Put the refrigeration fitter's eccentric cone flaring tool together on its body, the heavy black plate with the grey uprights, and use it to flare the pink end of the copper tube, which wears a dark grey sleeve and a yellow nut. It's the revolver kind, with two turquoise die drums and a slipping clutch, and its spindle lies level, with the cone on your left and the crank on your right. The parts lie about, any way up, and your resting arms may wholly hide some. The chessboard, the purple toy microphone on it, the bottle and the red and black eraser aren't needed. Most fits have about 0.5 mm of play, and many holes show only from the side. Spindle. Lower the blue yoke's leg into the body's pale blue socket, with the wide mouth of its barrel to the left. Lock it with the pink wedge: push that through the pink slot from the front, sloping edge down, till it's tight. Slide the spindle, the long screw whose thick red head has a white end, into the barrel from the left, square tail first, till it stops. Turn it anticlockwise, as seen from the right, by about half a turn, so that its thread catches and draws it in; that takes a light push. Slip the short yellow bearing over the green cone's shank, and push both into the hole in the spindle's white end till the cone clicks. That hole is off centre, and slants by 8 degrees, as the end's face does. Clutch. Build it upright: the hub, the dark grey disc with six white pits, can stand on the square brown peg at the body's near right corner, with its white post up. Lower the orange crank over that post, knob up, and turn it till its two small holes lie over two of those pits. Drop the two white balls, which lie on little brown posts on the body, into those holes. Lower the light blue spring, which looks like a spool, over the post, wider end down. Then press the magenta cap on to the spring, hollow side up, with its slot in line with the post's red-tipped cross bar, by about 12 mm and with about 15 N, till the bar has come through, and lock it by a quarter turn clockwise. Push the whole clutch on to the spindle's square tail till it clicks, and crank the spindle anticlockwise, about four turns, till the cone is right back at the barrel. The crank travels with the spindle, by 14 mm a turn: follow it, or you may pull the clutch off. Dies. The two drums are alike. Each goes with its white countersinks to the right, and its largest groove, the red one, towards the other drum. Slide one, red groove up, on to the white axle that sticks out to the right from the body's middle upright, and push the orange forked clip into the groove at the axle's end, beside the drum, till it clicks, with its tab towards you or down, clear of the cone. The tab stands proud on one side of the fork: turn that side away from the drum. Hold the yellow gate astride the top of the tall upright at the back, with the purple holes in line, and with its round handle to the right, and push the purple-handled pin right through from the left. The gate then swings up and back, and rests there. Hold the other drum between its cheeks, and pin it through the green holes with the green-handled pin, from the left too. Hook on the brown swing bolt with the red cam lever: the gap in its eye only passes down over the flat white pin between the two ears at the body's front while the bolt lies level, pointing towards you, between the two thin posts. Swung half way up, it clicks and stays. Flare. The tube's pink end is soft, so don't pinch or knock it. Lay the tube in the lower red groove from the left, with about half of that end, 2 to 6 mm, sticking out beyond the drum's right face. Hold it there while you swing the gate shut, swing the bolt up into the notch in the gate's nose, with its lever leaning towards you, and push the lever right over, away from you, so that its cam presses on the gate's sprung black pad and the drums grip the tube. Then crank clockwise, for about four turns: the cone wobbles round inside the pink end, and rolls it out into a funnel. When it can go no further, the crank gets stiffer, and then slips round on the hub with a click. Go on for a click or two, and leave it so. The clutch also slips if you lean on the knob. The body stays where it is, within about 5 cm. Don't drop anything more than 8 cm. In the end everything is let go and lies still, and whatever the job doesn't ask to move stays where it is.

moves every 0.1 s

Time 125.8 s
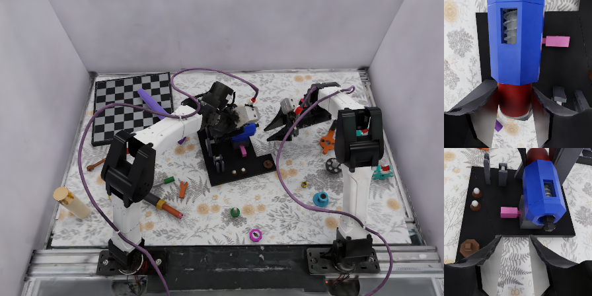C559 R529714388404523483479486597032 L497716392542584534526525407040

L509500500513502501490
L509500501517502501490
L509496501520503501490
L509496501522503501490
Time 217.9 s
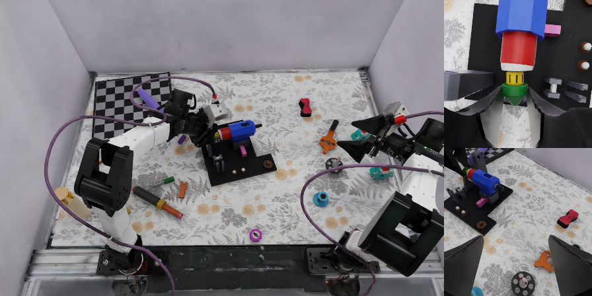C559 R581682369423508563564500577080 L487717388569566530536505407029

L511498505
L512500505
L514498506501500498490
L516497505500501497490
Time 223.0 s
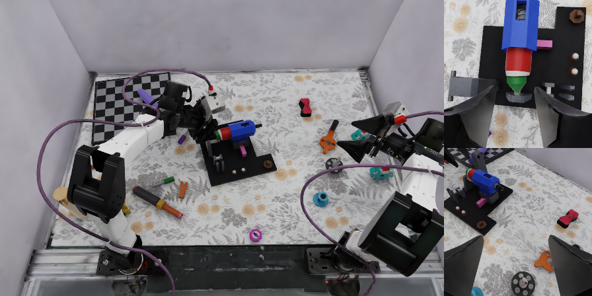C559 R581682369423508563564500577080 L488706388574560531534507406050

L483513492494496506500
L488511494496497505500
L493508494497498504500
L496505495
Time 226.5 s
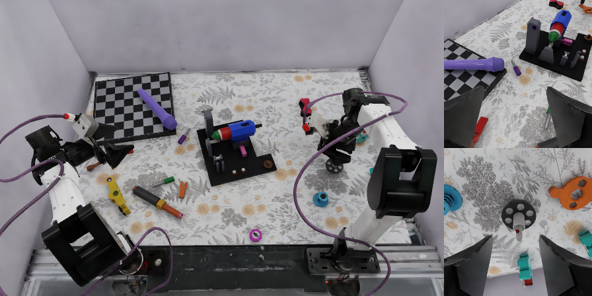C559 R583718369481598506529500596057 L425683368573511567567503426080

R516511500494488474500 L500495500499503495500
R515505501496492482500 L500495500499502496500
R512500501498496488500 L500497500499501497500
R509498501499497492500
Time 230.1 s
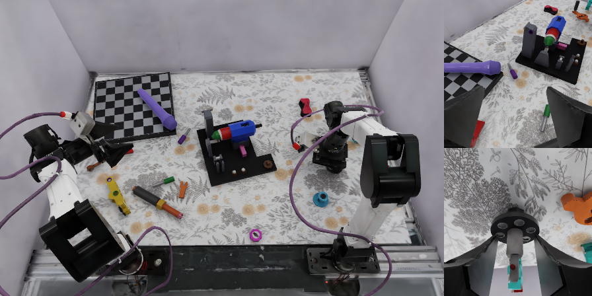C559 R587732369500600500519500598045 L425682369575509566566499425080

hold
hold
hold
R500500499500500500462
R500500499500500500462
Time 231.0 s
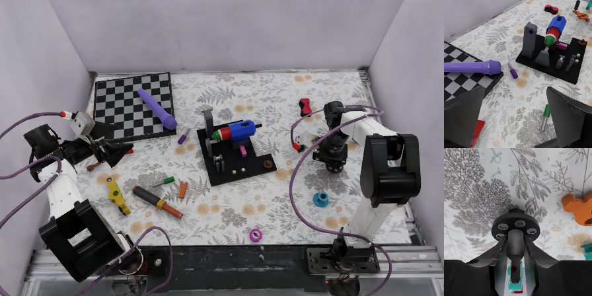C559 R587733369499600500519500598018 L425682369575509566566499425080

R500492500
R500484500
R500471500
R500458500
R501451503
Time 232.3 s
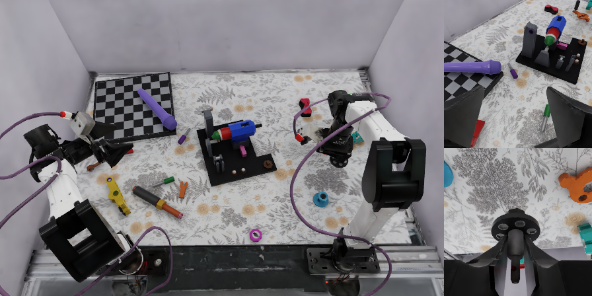C559 R587720368499600497520503598018 L425682369575509566566499425080

R501489504503500500490
R500494502
hold
R500502499
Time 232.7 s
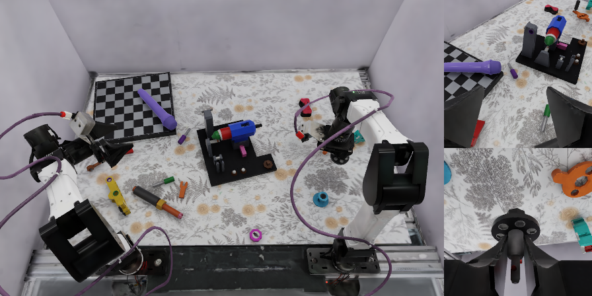C559 R587717369499600500519500598018 L425682369575509566566499425080

R500502499
R500502500
R500502500
R500502500
R501502500
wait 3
R488501500500499500490
R477501501500498500490
R457499501500497500490
R441498502500496500490
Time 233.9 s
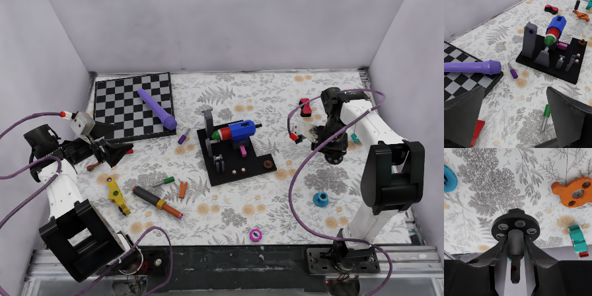C559 R582717369499600500515500599018 L425682369575509566566499425080

R432497503500497500490
R429496504500498500490
R430498502499500500490
R431498500498500500490
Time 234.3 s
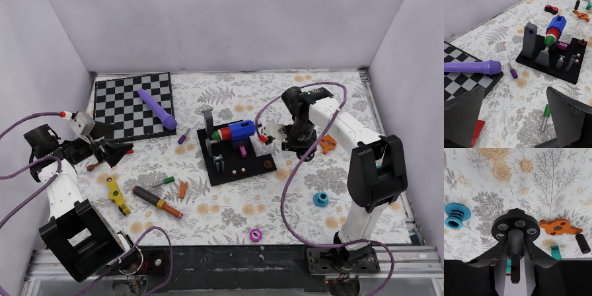C559 R556715371499600502504498600018 L425682369575509566566499425080

R432498500498500499490
R433498500498500499490
R445504499
R458510497498502499490
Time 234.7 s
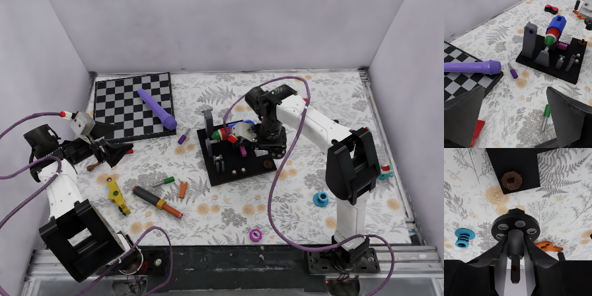C559 R536714372498600502498497600018 L425682369575509566566499425080

R479520496498504498490
R491526497498504498490
R497521500499505499490
R498518500499504499490
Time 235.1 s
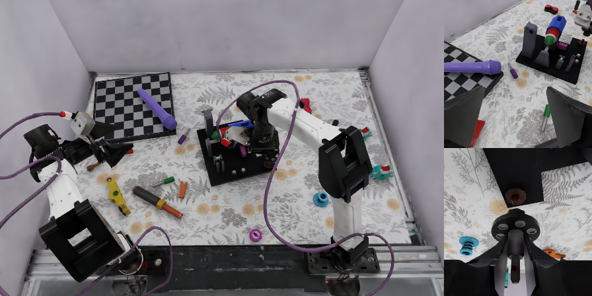C559 R532718371499600501498499600018 L425682369575509566566499425080

R498514500499503499490
R499511499499503499490
R499511499499503499490
R500511498499503499490
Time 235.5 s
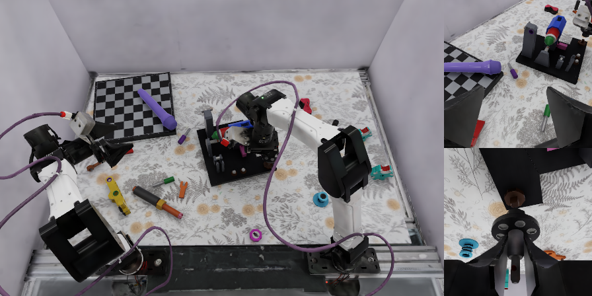C559 R531719372499600501500499600018 L425682369575509566566499425080

R500510498
R500507498
R499502500
hold
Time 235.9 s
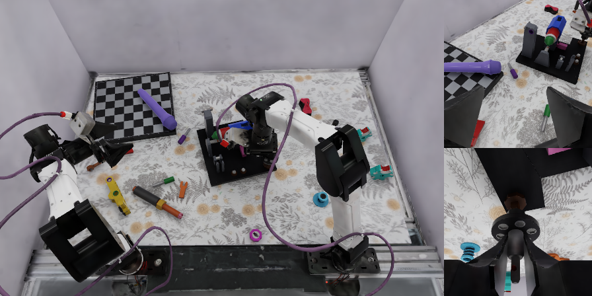C559 R531721371499600500502500600018 L425682369575509566566499425080

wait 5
R500502500
R500505499
R500506499
R500507499500499499490
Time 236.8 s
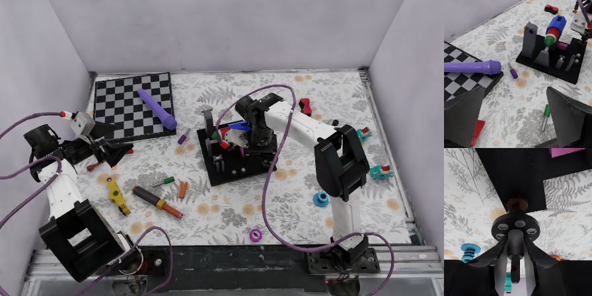C559 R531722371499600500501500600018 L425682369575509566566499425080

R500505501
R500503501
R501503501
R501503501
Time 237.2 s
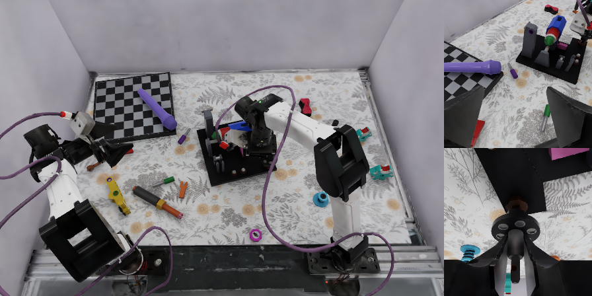C559 R531723371499600500501500600018 L425682369575509566566499425080

R501503501
R501502501
R502502501
R501501500
hold
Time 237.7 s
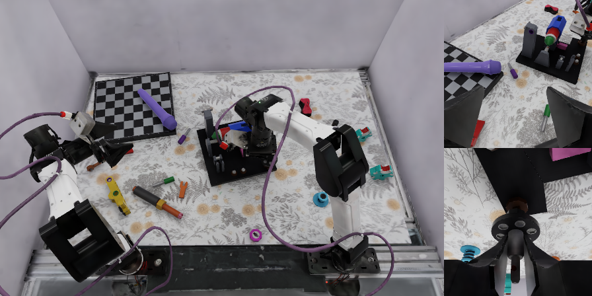C559 R531723371499600500501500600018 L425682369575509566566499425080

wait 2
R501501501
R502501501
R502501501
R502500501
R502500501
R502500502
R501500502
R501499502
hold
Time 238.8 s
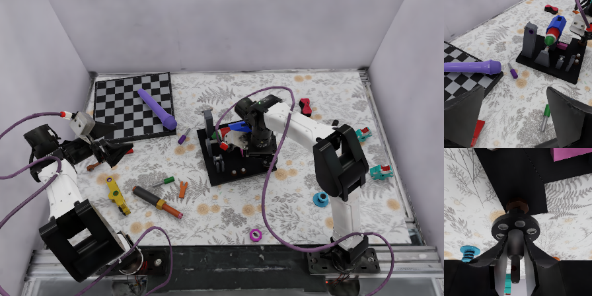C559 R531724371499600500501500600018 L425682369575509566566499425080

R501499502
R502499502
R501499502
R501499501
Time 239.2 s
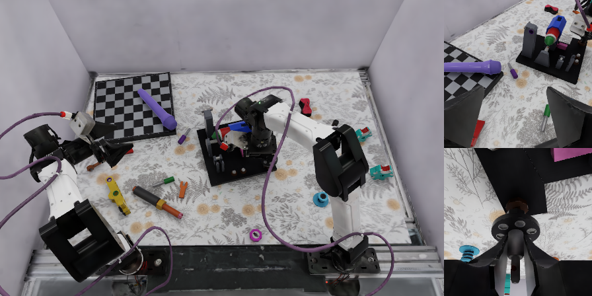C559 R531724371499600500500500600018 L425682369575509566566499425080

R501499501
R501499501
R501499501
R501499501
hold
R501499501
R501498501
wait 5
R500500501501501499490
R500501501
R500504501
R499506500
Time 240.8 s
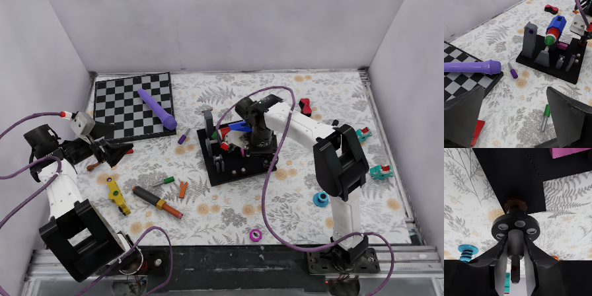C559 R532724371500600500500500600018 L425682369575509566566499425080

R498509499
R498512499
R499515497
R499514497
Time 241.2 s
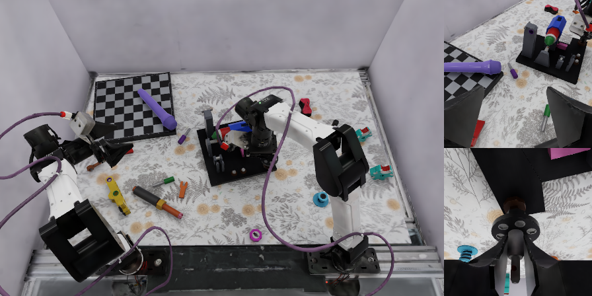C559 R532724372500600501500499600018 L425682369575509566566499425080

R500514496
R500514496
R500514496
R499514496
R500514496
R500514496
R500514496
R500514496
R500514496
R500513496
R500513496
R500514496
R500508497
R500503499
R501498500500500500490
R501494501
R499493501
R498493500
R498496500
R498499499
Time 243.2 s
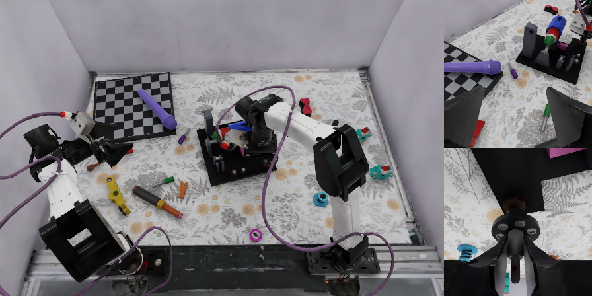C559 R532723372500600501501499600018 L425682369575509566566499425080

R498499499
R498499499
R498499499
R498499499
R498499500
R498499499
R498499500
hold
hold
R499500499
R499500498500500500490
R499500498
R500500498
R500500498
R500500498
R500500498
R500500498
R500500498
R500500498
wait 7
R499499499
R499499499
R499499499
hold
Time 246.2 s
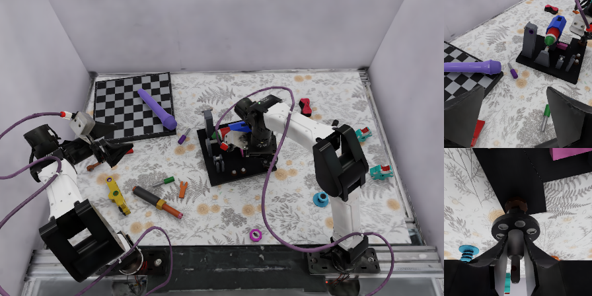C559 R531724371500600500501500600018 L425682369575509566566499425080

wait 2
R500500500
R501501501
R501504501
R500506502
R500509502499501500490
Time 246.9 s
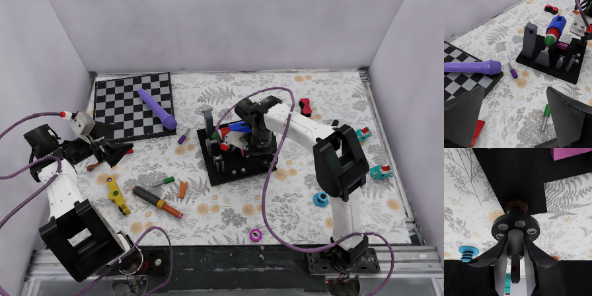C559 R531724371500600501501499600018 L425682369575509566566499425080

R500511501
R500512500
R500511500
R501510500
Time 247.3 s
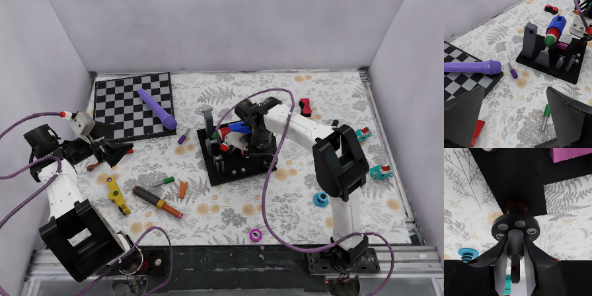C559 R531725371500600501501499600018 L425682369575509566566499425080

R501508500
R501508501
R501507501
R501507501
R501507501
R501507501
R501507501
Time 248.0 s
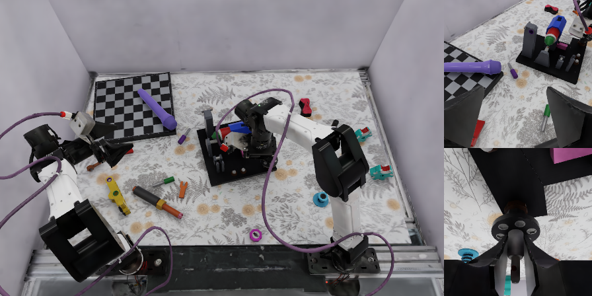C559 R531726371500600501501499600018 L425682369575509566566499425080

R500506500
R500503500
hold
hold
